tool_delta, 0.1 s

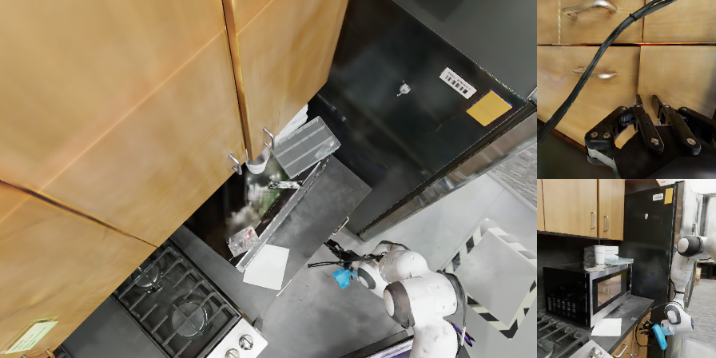R 233 1724 220, -64 47 61, -35 -88 31, 24. Camera 1589, 0 96 28, 100 0 0

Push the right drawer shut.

R503508511500500502500
